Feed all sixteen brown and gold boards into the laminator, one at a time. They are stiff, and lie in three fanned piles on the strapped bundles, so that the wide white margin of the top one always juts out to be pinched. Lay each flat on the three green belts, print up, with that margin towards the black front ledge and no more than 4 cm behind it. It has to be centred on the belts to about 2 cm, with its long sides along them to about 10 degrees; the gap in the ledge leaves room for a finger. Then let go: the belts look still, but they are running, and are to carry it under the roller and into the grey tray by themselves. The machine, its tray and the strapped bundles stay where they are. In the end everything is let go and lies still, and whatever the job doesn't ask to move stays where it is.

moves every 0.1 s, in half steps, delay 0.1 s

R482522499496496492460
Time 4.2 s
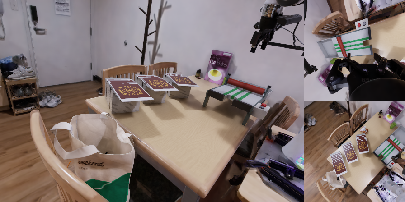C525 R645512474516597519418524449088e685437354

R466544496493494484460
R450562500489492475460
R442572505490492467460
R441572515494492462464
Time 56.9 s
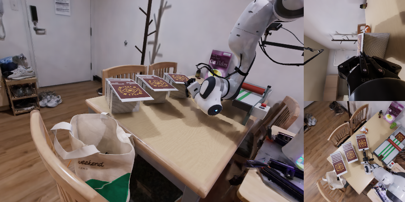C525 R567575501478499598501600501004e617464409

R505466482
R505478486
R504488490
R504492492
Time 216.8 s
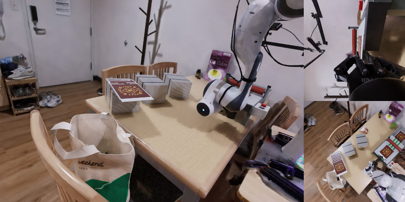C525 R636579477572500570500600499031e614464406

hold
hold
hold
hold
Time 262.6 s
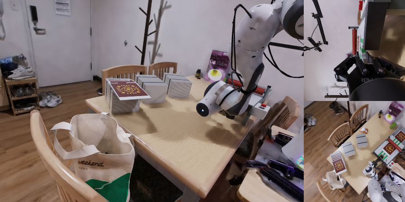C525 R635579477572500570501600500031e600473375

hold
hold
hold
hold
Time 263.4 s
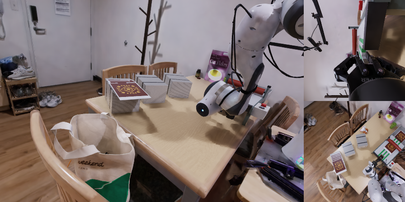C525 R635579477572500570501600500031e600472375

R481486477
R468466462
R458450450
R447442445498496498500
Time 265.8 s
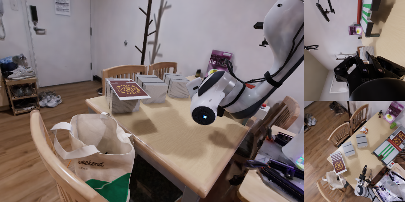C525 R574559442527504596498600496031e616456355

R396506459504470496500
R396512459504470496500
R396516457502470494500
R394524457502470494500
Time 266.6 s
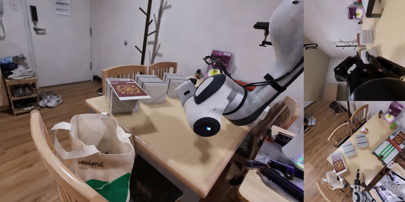C525 R547559427501504600500600496031e615459350

R394538457502470496500
R394540457502470496500
R394542455504468496500
R394544455504468496500
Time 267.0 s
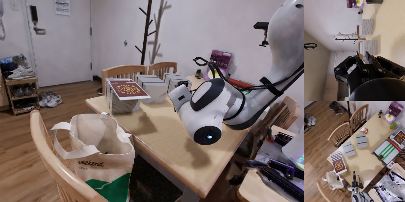C525 R534561420488504599500600496031e613462348

R396544453504468496500
R396546453504468496500
R396548453504470498500
R394552455506470498500
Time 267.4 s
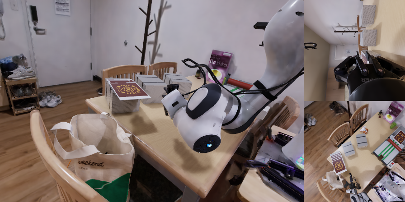C525 R523564415476503597501600497031e611465346

R396554457506470498500
R419550468504476498500
R427550476504480500500
R431548483502484500500
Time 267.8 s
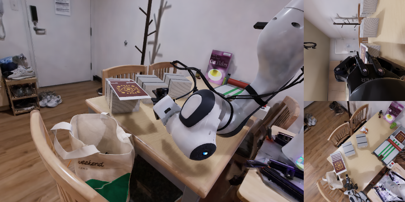C525 R511567409465501594501600499031e608471344

R433548487502484500500e464552506
R438548491502486500500
R446548497500490500500
R454548500500492500500
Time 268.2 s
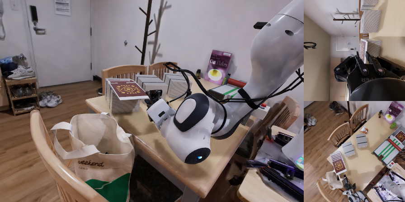C525 R504568408461499592500600501031e605475344

R458548500498494498500
R460548498498494498500
R462546498498494496500
R464546500500494496500
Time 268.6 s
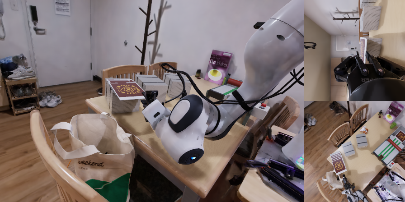C525 R501569409460499592499600501031e603477344

R468546500500494496500
R472544499500494496500
R476542497498494494500
R480540495498494494500
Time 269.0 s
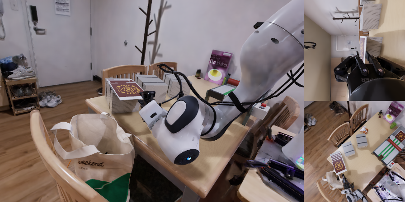C525 R499570409460498592498600501031e602479344

R482538495498494494500
R484538495498494494500
R484538495498494494500
R488532497500496496500
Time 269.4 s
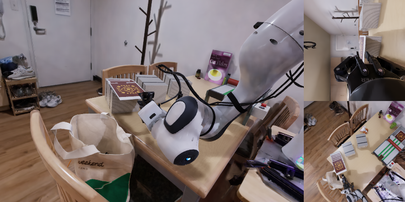C525 R498572409459500591500600500031e602480345

R490522500
R494510500
R496502498
R498496498
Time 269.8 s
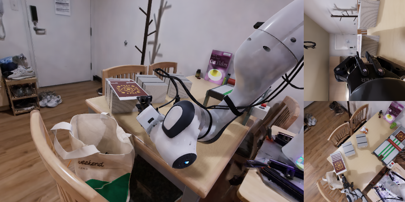C525 R497576409458500591501600501031e600483345

R502494498
R504496500
R504496500
R504496500
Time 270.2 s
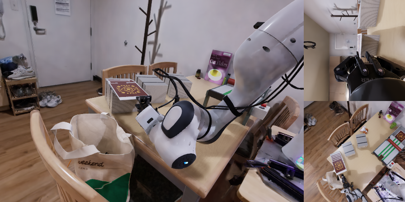C525 R496576409458500591501600501031e600483345

R504496500
R504496500
R504496500
R504496500
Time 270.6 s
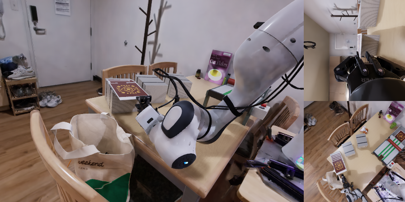C525 R496576409458500591501600501031e600483345

R504496500
R504496500
R504496500
R504498500
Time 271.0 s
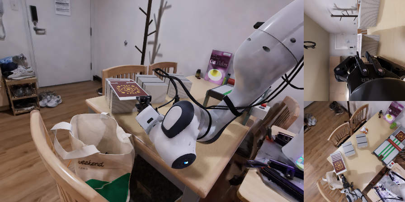C525 R496575409458500591501600501031e600483345

R506498500
R506500500
R506500500
R504500500
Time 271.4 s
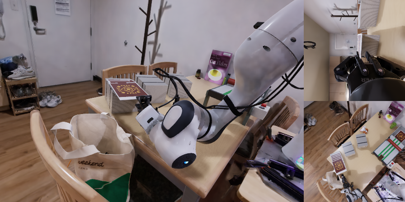C525 R496575409458500591501600500031e600482345

hold
R493498516
R484496533
R480496545
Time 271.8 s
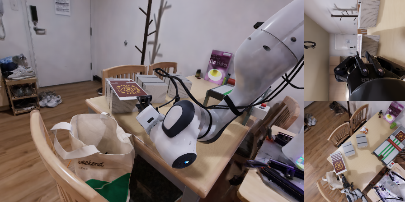C525 R497575410458500591501600501031e600482346

R473498551
R472502537
R473506519
R476506507
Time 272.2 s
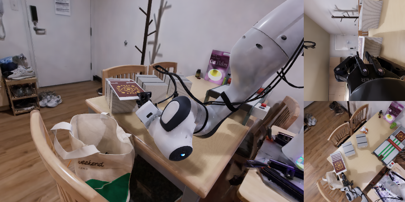C525 R496574416460499591501600501031e599482348

R478508499
R478508499
R478508499
R482506501500496500469
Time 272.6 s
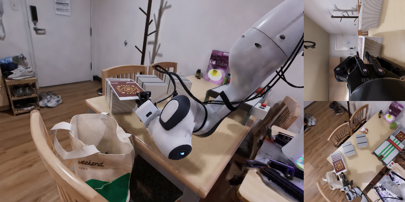C525 R495574415459500591501600500031e599482348

R486506503500498500469
R492506506500498500472
R494506504500500500482
R498504502502500500491
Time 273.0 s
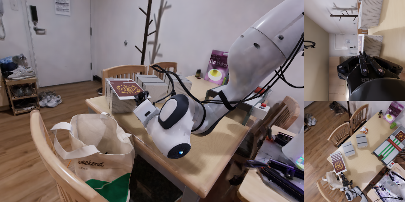C525 R494575416458500591501600500004e599483348

hold
hold
hold
hold
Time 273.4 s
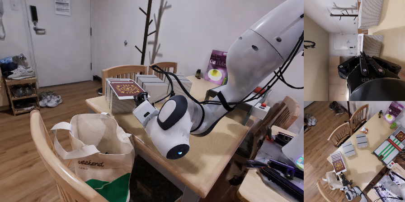C525 R493575416458500591501600500004e599484348

hold
hold
hold
hold
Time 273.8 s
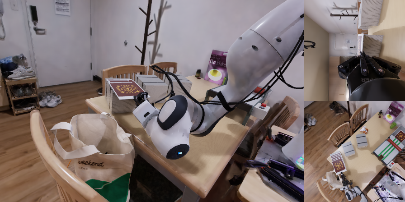C525 R493575416458500591501600500004e599484348

hold
R502488498
R502478498
R506464492
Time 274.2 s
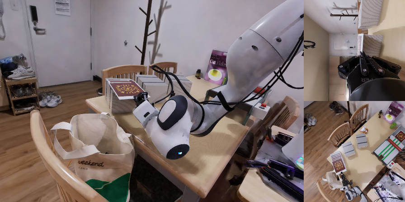C525 R493575416458500591501600500004e599483348

R509450484
R511452485
R515462489
R518474497
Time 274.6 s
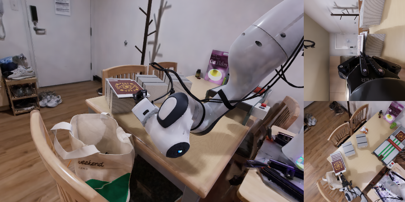C525 R492571414457500590501600501004e599482348

R520482501
R520484503
R516486501
R512488499
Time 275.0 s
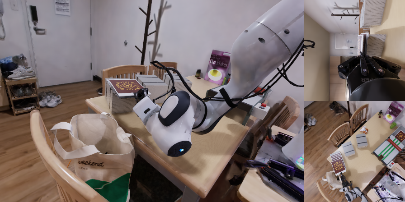C525 R494570414458499591501600501004e600480348

R506492498
R502496500
hold
hold
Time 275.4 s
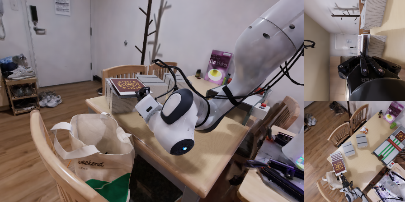C525 R495568414458500591501600501004e601478348

R498504500
R498504500
R498504500
R498504500
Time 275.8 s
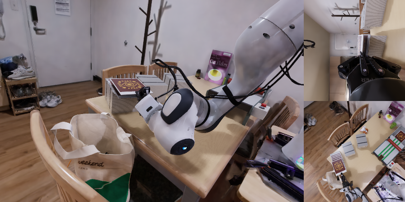C525 R495568414458500591501600501004e601478348

R498504500
R498504500
R496504500
R496504500
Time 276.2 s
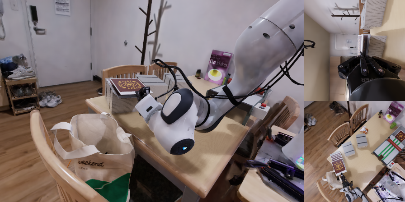C525 R495568414458500591501600501004e601478348

R496504500
R496504500
R496502500
R496502500
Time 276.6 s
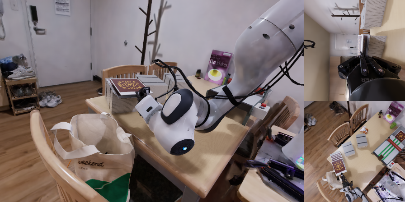C525 R495569414458500591501600501004e601479348

R496500500
R496500500
hold
hold
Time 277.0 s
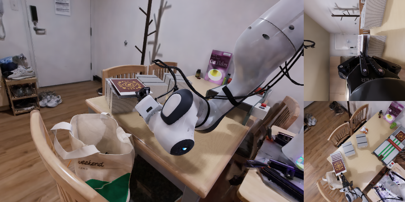C525 R495569414458500591501600501004e601479348

hold
hold
hold
hold
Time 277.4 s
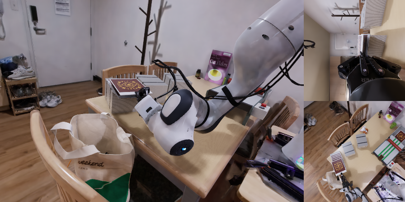C525 R494569414458499591501600501004e601479348

hold
hold
hold
hold
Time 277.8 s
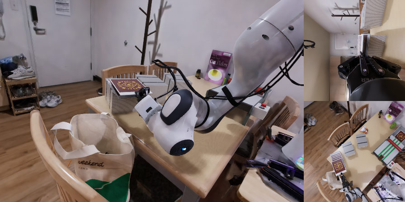C525 R494569414458499591501600501004e601479348

hold
hold
R530492505498506500497
R558484509498514500497
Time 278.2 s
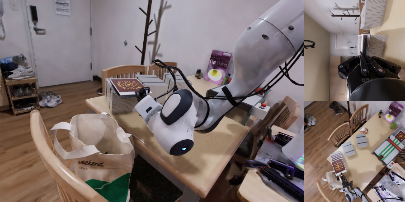C525 R494569414458499591501600501004e601479348

R585480518498520500497
R605476521498522498497
R613476524498522498497
R617476526498524498497
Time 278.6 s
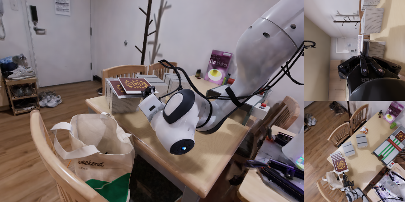C525 R504568418467498595500600502004e602476348

R619478528498524498497
R619478530496524498497
R617480530496524498497
R617478530496524498497
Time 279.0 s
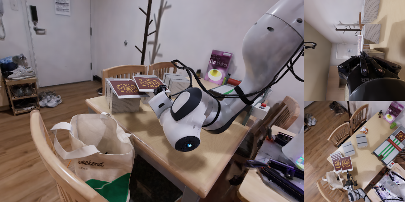C525 R518566424479498598501600502004e605472349

R617478532496524498497
R617480532496524498497
R616480534496524498497
R614480534496524498497
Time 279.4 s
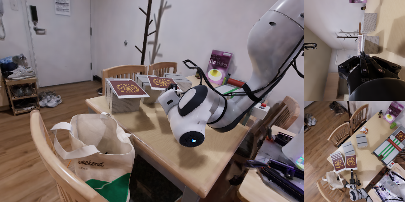C525 R531565429490498599502600502004e607469350

R614482534496524500497
R614482534496524500497
R614484534496526500497
R612484534496526500497e526456535
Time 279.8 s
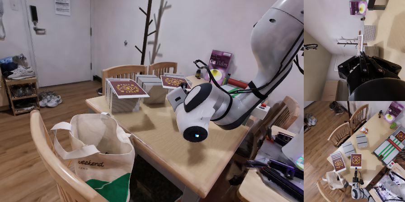C525 R547564436504498600502600502004e608465352

R612484534496526500497e524458537
R612484534494526500497
R613486530494526502497
R611486527494526502497
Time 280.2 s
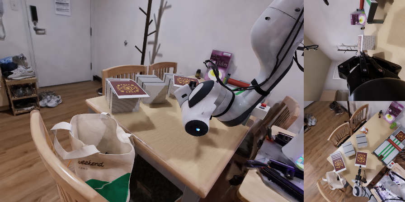C525 R561563443517498599503600502004e609462356

R611486525494528502497
R611488527496528502497
R611488529496528502497
R611488531496528502497
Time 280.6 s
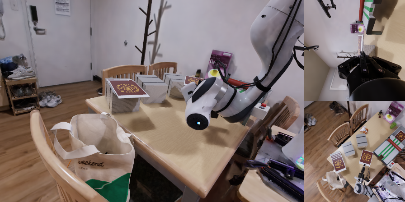C525 R573563447528498596503600501004e610460359

R611488529496528502497
R611488529496528502497
R609490527496528502497
R609492527496526502497
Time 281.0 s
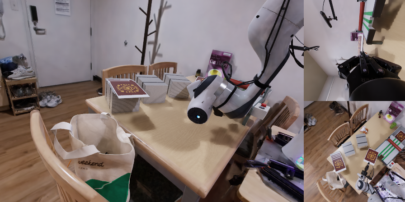C525 R589562454543498590503600501004e611459363

R607494527496526502497
R607496527496526504497
R607500527496528504497
R605504529496528506497
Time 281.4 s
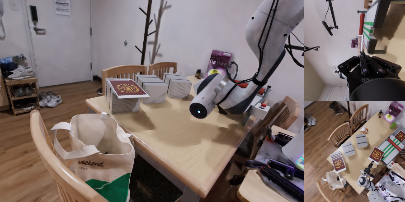C525 R603562460554497584504600502004e611459368

R603510529494526506497e514482547
R601518531494524506497e512486547
R601526531494522506497
R597532531494522506497
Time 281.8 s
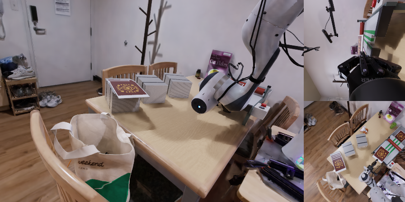C525 R617563466565497576503600501004e610459373

R589540532496518506497
R579546532498514506497
R559540523498510504497
R545542520498504502497
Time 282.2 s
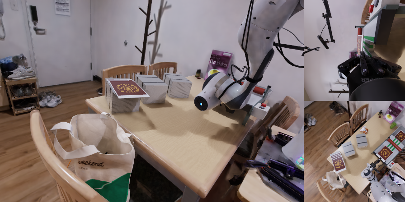C525 R629568471571498570502600501004e609461379

R531542518
R521540517
R517536517
R509526516
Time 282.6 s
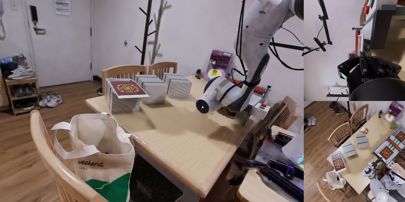C525 R633573473572498569502600501004e606464380

R505524516
R503522516
R501522514
R503524514
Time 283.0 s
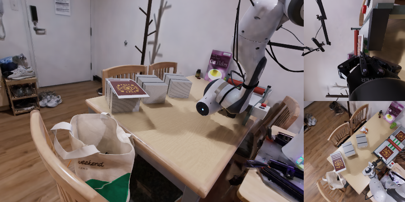C525 R634575474572498569502600501004e604467381

R503526514
R501522512
R500518510
R498512508
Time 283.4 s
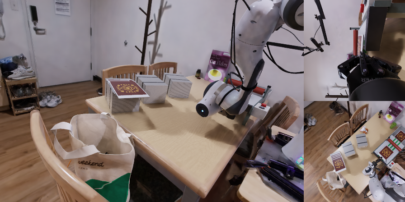C525 R635577475572498569502600501004e602469382

R498510506
R498508506
R500508506
R500506504
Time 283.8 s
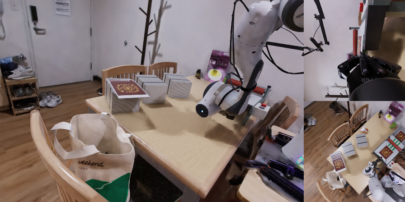C525 R635578476572498570502600501004e602470382

R500504502
hold
hold
hold
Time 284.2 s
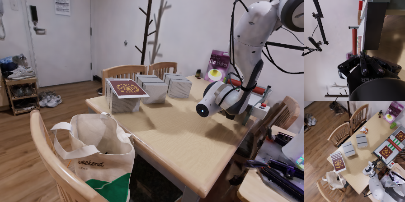C525 R635579476571499570501600500004e602470382

hold
hold
hold
hold
